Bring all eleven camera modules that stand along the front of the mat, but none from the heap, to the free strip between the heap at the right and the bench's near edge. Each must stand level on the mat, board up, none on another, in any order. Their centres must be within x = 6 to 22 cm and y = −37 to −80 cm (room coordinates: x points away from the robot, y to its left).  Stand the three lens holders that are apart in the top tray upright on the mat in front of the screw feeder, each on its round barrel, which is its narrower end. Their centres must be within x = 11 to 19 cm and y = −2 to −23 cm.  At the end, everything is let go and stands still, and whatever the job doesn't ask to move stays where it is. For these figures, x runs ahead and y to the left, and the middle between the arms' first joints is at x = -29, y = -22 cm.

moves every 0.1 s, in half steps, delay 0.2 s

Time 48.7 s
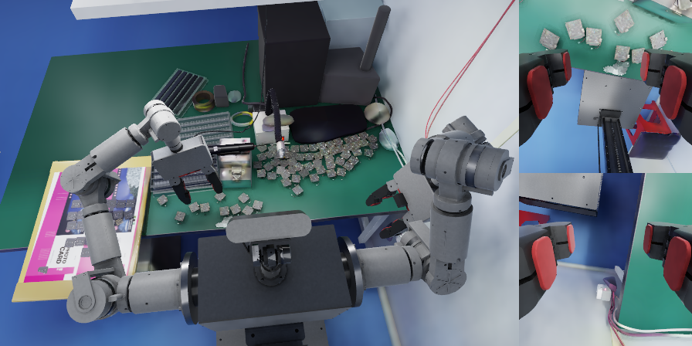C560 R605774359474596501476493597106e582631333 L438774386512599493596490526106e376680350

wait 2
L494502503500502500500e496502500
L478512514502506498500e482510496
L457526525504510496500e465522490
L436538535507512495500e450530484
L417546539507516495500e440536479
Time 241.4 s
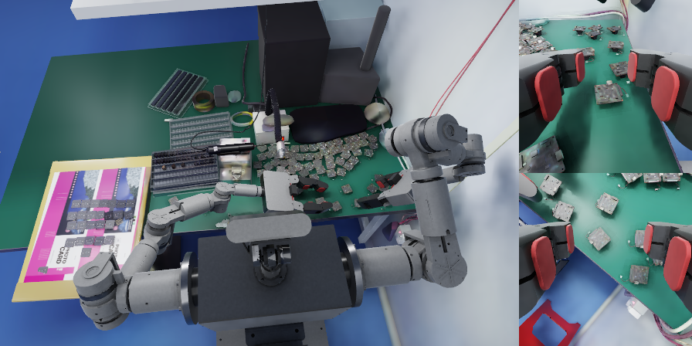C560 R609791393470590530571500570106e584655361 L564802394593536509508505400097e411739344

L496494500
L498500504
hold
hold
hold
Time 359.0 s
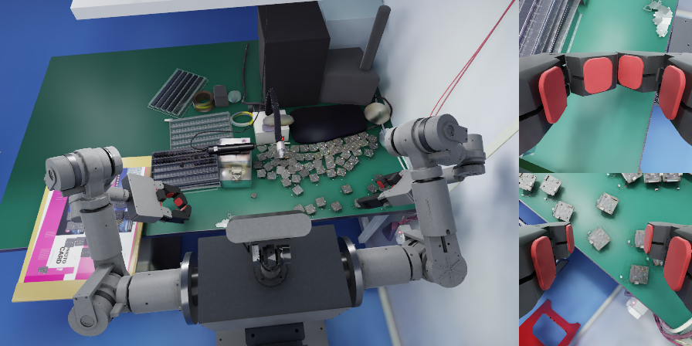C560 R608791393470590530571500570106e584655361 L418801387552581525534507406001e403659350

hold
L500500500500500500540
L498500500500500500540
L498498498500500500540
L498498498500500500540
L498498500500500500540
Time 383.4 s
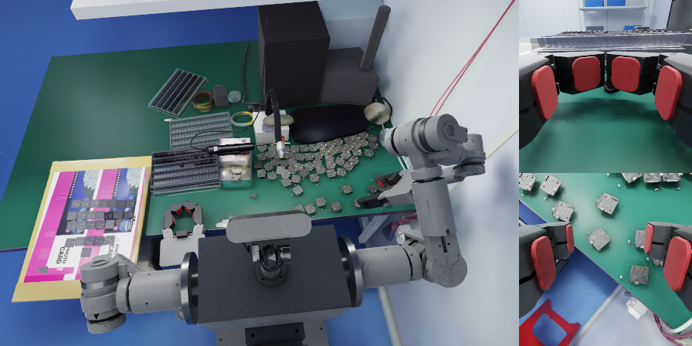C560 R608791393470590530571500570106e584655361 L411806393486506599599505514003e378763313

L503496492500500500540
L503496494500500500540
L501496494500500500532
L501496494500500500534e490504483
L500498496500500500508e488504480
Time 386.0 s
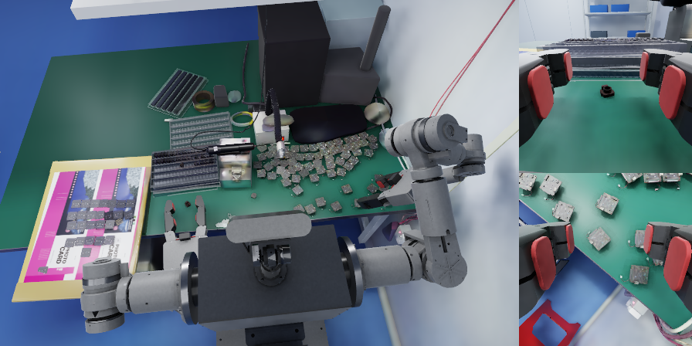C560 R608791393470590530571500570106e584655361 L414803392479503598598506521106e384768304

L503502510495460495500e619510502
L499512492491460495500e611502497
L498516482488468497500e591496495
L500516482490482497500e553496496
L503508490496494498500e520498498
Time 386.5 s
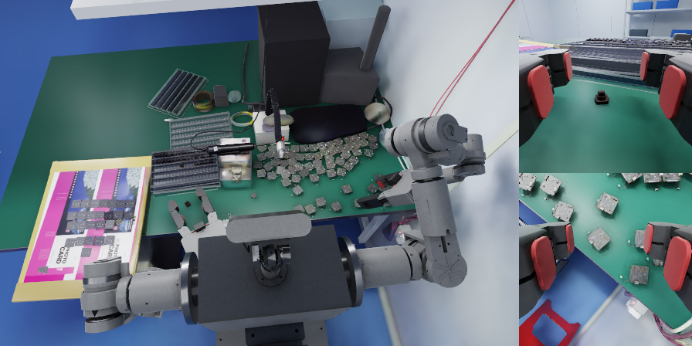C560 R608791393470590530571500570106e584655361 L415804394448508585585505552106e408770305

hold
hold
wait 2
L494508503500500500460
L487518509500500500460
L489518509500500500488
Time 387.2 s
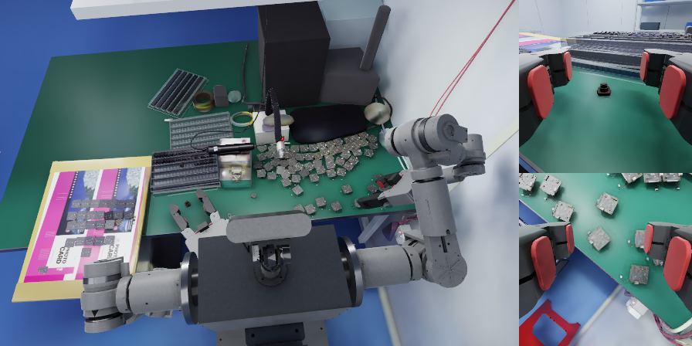C560 R608791393470590530571500570106e584655361 L414806393445510583584505555060e413770305

L495516505500500500493
L497518506500500500514
L497518506
L497518506500500500509
L497512506500500500505e501504488
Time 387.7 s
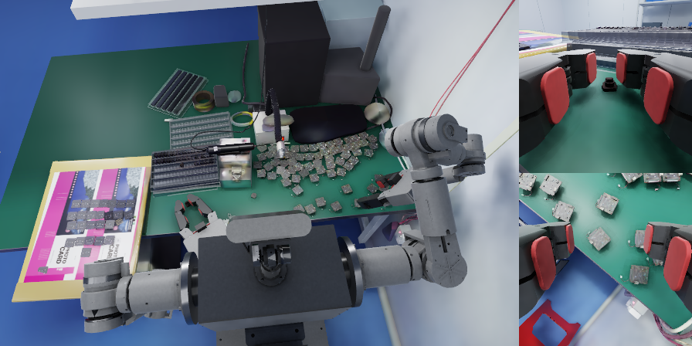C560 R608791393470590530571500570106e584655361 L412810395445509583583506555051e412770304

L497506506e497504490
L500502504500500500460
L500500504500500500460
L500500504500500500492
L498502504
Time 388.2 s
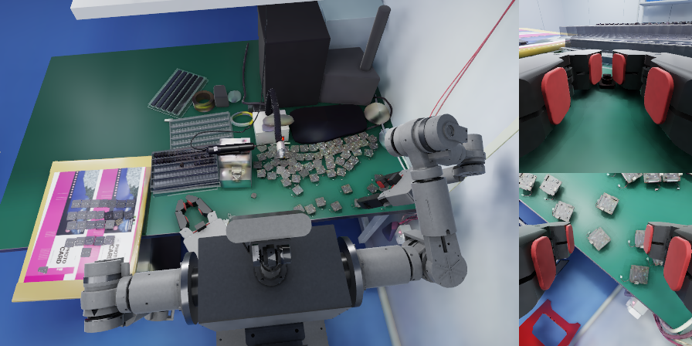C560 R608791393470590530571500570106e584655361 L411812396445509583583505555002e413771302

L495500507
L495500511
L495498509
L495498505
L500488502
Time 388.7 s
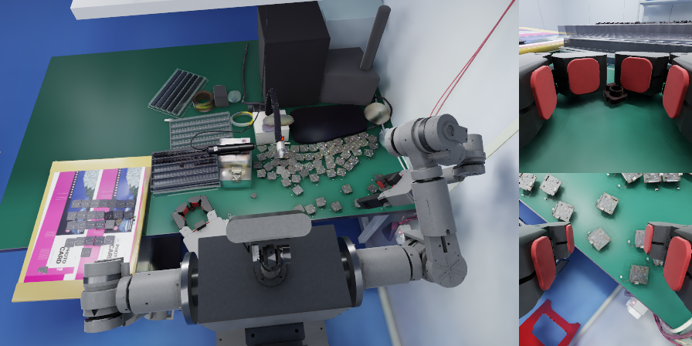C560 R608791393470590530571500570106e584655361 L410812397445510583583505555000e412770303

L502478500
L503464492
L508452487
L505470493
L500492498
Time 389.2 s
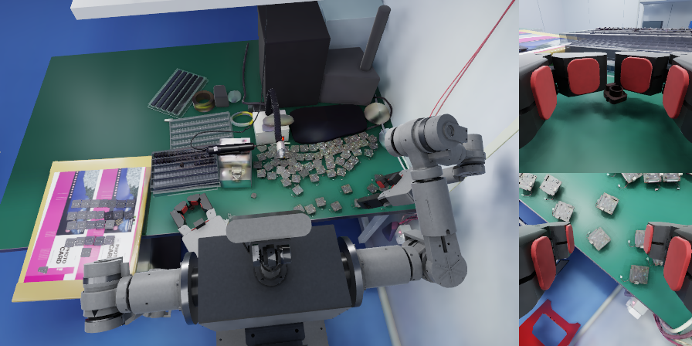C560 R608791393470590530571500570106e584655361 L411805396445511583583505555000e409770305

hold
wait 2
L502500498500508500500
L504500496498516500500
L505498493498524500500
L505496491498532500500
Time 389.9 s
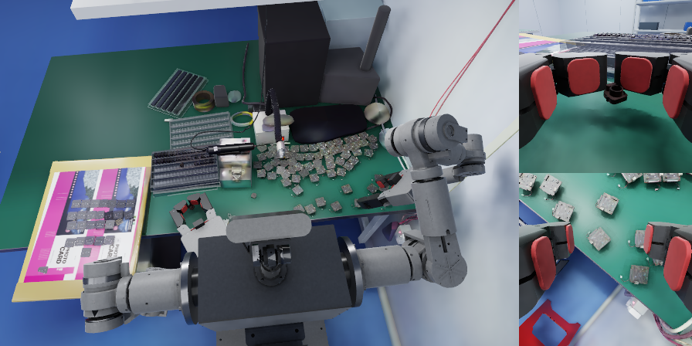C560 R608791393470590530571500570106e584655361 L412804395452511587588506548000e399769305

L505496489496536500500e381490484
L503496488494536497500e375478481
L503494488492534497500
L503496490492532499500
L505496491492534501500
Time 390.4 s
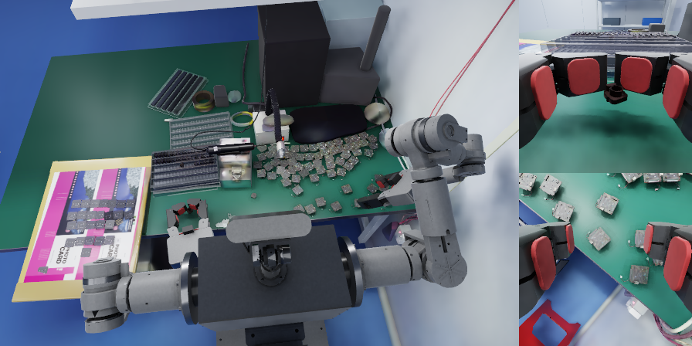C560 R608791393470590530571500570106e584655361 L414803392479516596598505520000e375765299

L505498491490536501500
L505496493488534501500
L499498488488534503500
L506504483485538504500e436394305
L502506480485536506500e458398360
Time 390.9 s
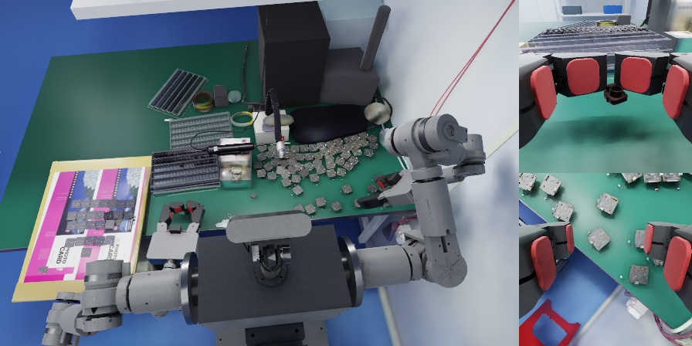C560 R608791393470590530571500570106e584655361 L416800392511525596599505487000e346747274

L508508481488528503500
L508506487490520503500
L507504491490520503500e490462469
L502498496492518501500
L511502491488524503500
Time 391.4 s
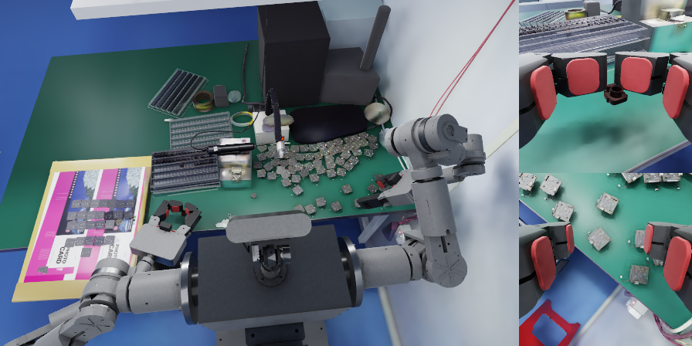C560 R608791393470590530571500570106e584655361 L416801390530533589594507466000e337729254

L505500493485528506500
L505500491485530508500
L503500494487530511500
L504496496484530512500
L502494498484530512500
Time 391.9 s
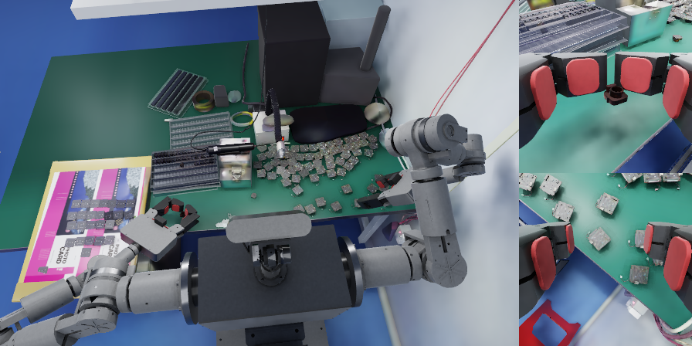C560 R608791393470590530571500570106e584655361 L419801387549546574582506442000e329712261

L495502493482530514500
L491492505484528518500
L488500503483532526500
L482510502482532530500
L492504503487528525500
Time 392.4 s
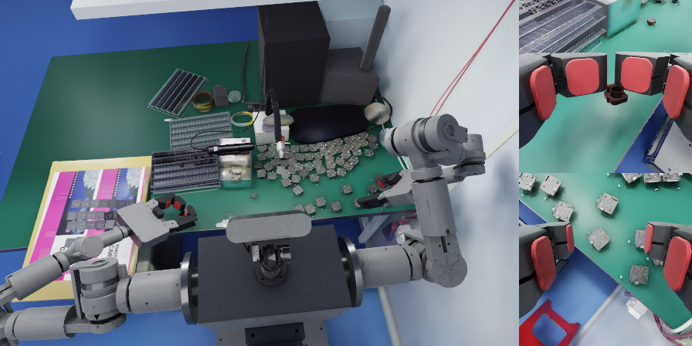C560 R608791393470590530571500570106e584655361 L421802385560561551563503423000e326705274

L504502496486526520500
L502504496487526523500
L504502498489526523500
L504502498489524523500
L502504498489522525500
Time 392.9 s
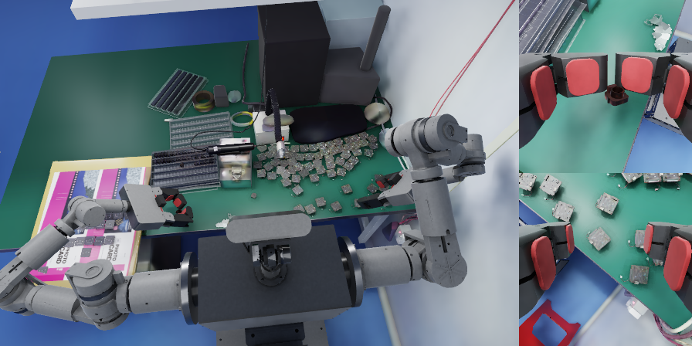C560 R608791393470590530571500570106e584655361 L420803385554579529542504409000e329712292

L504506496489522527500
L504504498491522527500
L502506500491520529500
L502508498491518529500
L504502498496512518500
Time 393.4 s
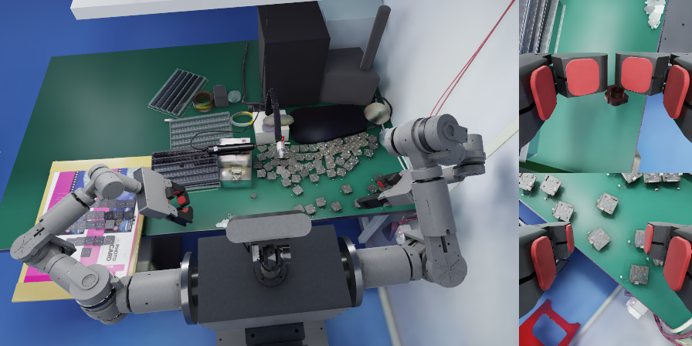C560 R608791393470590530571500570106e584655361 L421805385537592511523503403000e337711317

L498502500498508516500
L498506500495510522500
L500506500496510520500
L502504500498508516500
L500506500498506516500
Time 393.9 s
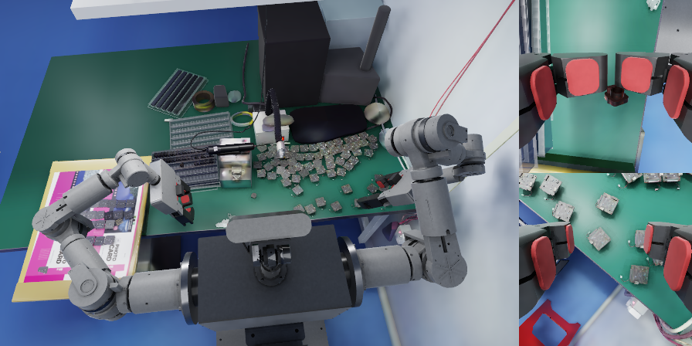C560 R608791393470590530571500570106e584655361 L422806384520598504512502401000e349707334

L500506500498506518500
L500504500498506516500
L500504500498504514500
L500504498498504514500
L498504500498504514500
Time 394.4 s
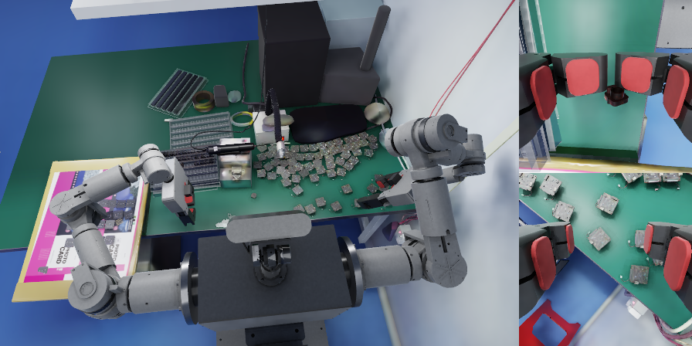C560 R608791393470590530571500570106e584655361 L421808384506600501507501400000e360703343

L500504500498504514500
L500504500498504514500
L500502500499502510500
L500502500499502510500
L500504500499502512500
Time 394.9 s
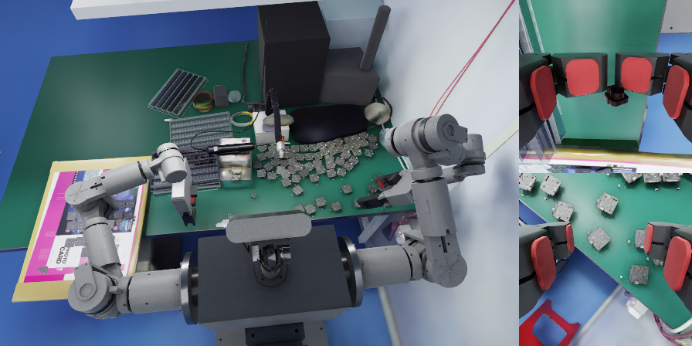C560 R608791393470590530571500570106e584655361 L422809384495600500504500400000e370701349

L498506500499500512500
L500502500499500508500
hold
hold
hold
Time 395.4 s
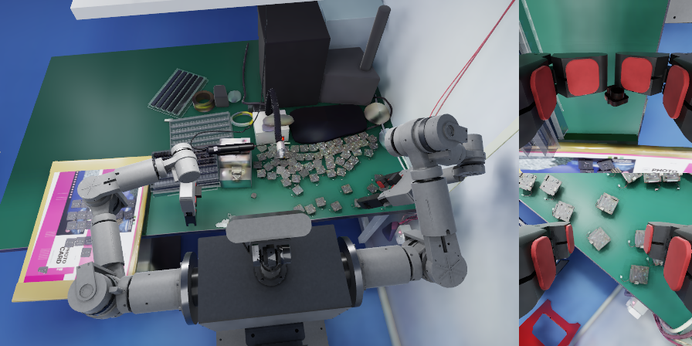C560 R608791393470590530571500570106e584655361 L421809384487599499503500400000e379700353

hold
L502506500498500516500
L506510499496500532500
L508512499496502536500
L510510499498502536500
L506512501498500532500
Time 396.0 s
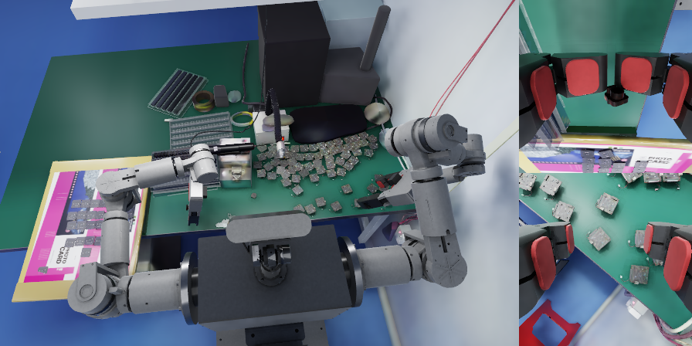C560 R608791393470590530571500570106e584655361 L422811385469595497504499400000e396700355

L508512499497502528500
L508514499497500526500
L504512498497500526500
L506510497498502514500
L504506496
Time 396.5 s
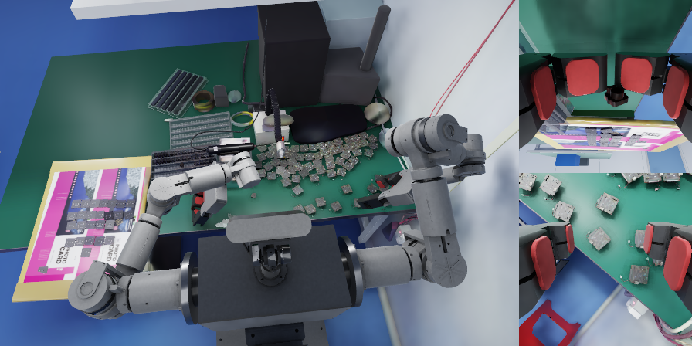C560 R608791393470590530571500570106e584655361 L423814385445583496505498400000e426705353

L504496500498500502514
L506488501498500502513
L506488501500498502540
L500500500500500500538
L500500500500500500526
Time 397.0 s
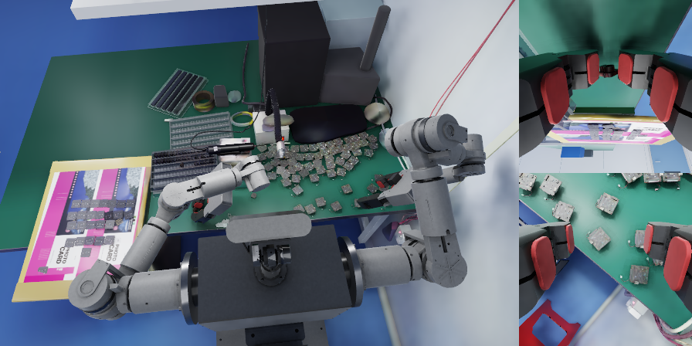C560 R608791393470590530571500570106e584655361 L424814385444583496503497400029e433707350

L498500504
L500500502500500500508
hold
hold
L500500500500500500508
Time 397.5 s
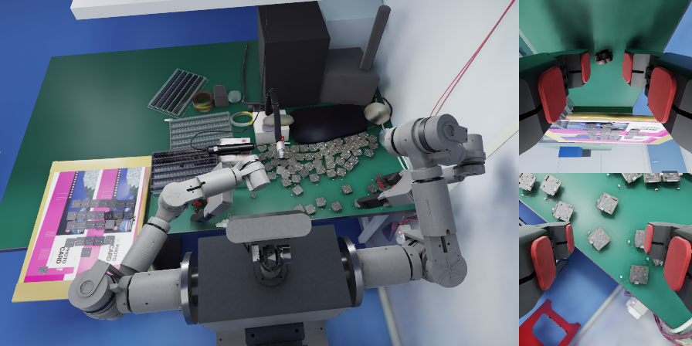C560 R608791393470590530571500570106e584655361 L424813385444583496504497400046e433707350

L500500500500500500505
hold
hold
L500500500500500500511
hold
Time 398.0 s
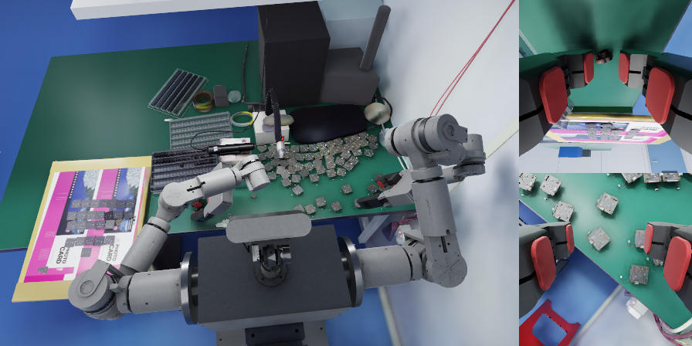C560 R608791393470590530571500570106e584655361 L424813384444583496504497400061e433707350

hold
L500500500500500500506
L500500500500500500507
hold
hold
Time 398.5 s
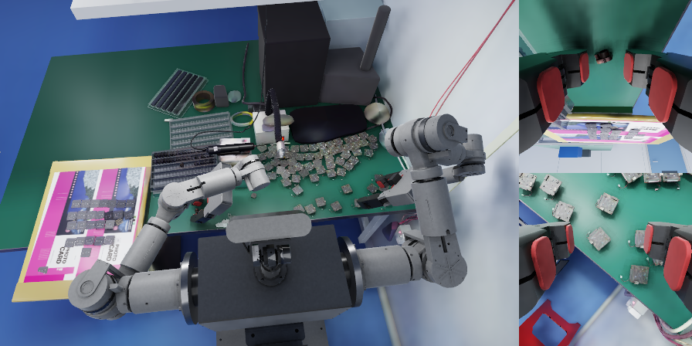C560 R608791393470590530571500570106e584655361 L424813384444583496504497400057e433707350

L500500500500500500507
hold
hold
L500500500500500500506
L500500500500500500508
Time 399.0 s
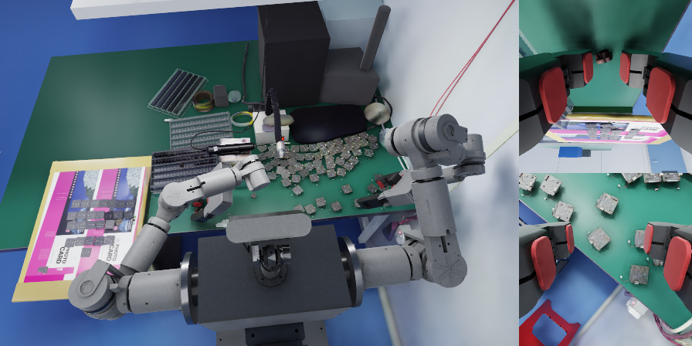C560 R608791393470590530571500570106e584655361 L424813384444583496504497400051e433707350

hold
hold
L500500500500500500507
hold
hold
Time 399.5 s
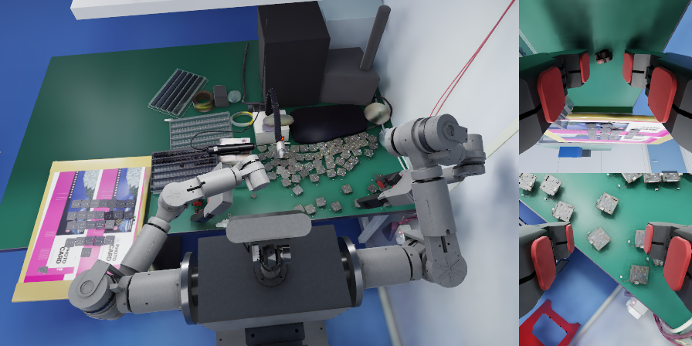C560 R608791393470590530571500570106e584655361 L424813384444583496504497400061e433707350

hold
L500500500500500500510
hold
hold
L500500500500500500507
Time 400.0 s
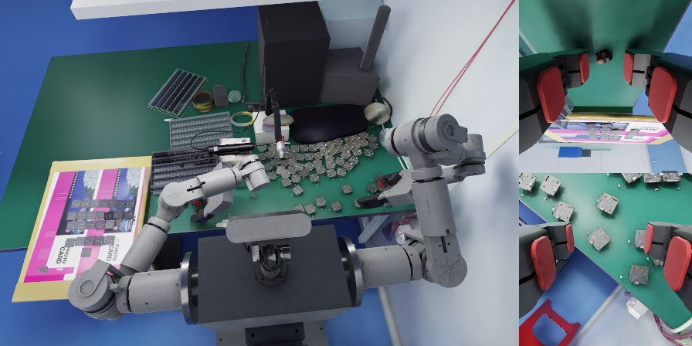C560 R608791393470590530571500570106e584655361 L424813384444583496504497400048e433707350

L500500500500500500507
hold
hold
L500500500500500500508
L500500500500500500505
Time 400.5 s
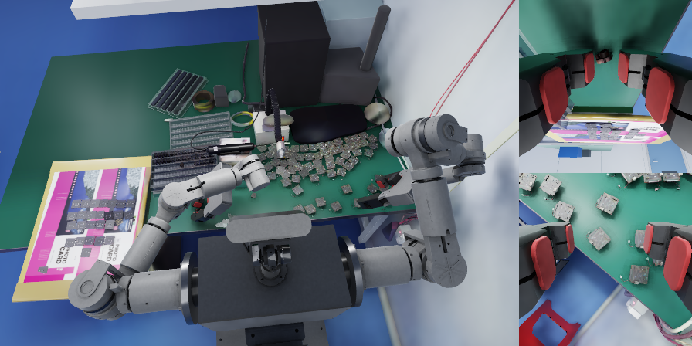C560 R608791393470590530571500570106e584655361 L424813384444583496504497400058e433707350

hold
hold
L500500500500500500509
hold
hold
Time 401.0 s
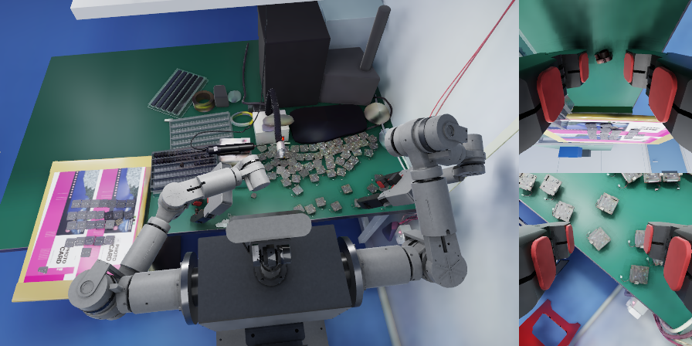C560 R608791393470590530571500570106e584655361 L424813384444583496504497400059e433707350

L500500500500500500507
L500500500500500500505
hold
hold
L500500500500500500509
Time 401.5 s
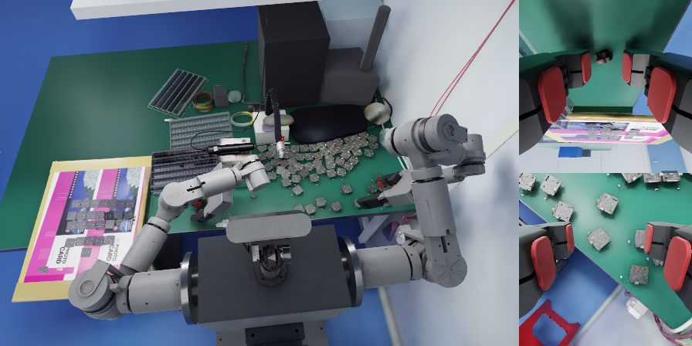C560 R608791393470590530571500570106e584655361 L424813384444583496504497400044e433707350

hold
hold
L500500500500500500508
L500500500500500500507
hold
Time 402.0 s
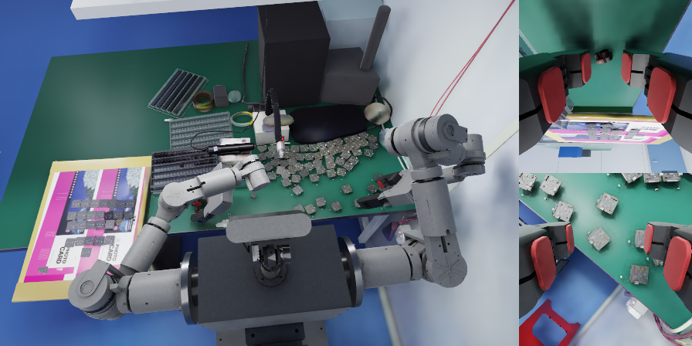C560 R608791393470590530571500570106e584655361 L424813384444583496504497400061e433707350

L500484500
L502468498500500500511
L500468500502500484540
L500476500504500466540
L498476500502498462520
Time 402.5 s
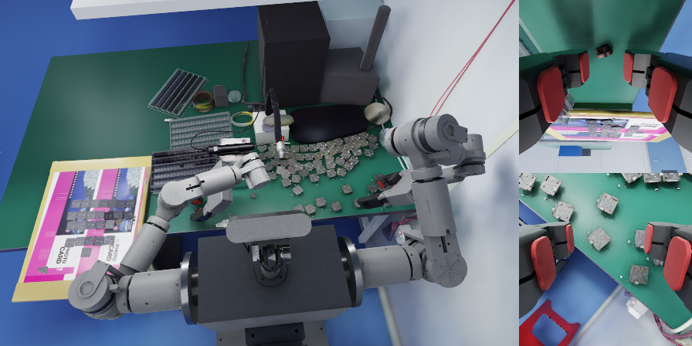C560 R608791393470590530571500570106e584655361 L425809384448585496503497400087e425704351

L500476504502500462508
L500478502502500462500
L498478502502498462500
L500488502503498478500e421488485
Le478488495
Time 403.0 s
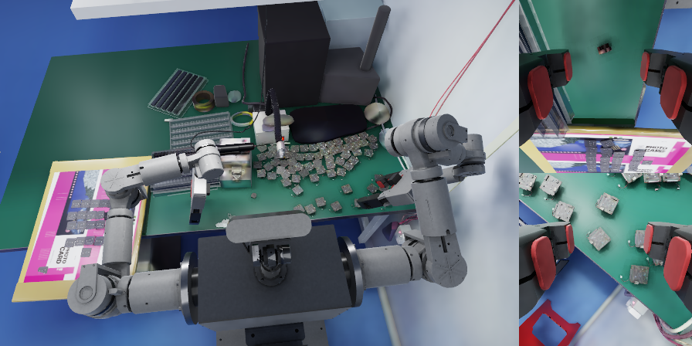C560 R608791393470590530571500570106e584655361 L424802385480598499503499400106e391696356

hold
hold
hold
L500500500508458501500
L500500500514416502500
L500500500516404500500
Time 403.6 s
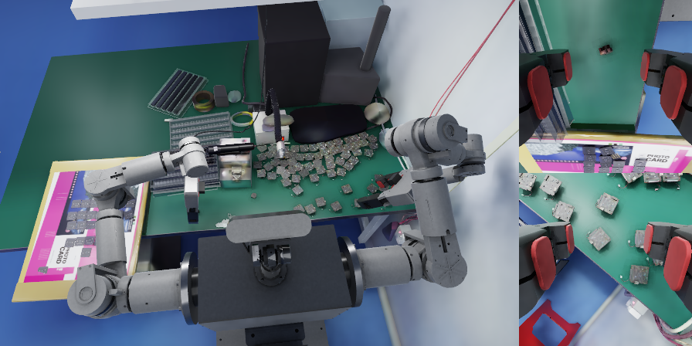C560 R608791393470590530571500570106e584655361 L424802385483599499517502401106e383694354

L500500498516404502500
L502500500516404502500e504476500
L498500500518404502500e500472498
L502498500518406502500
L500500500516404502500
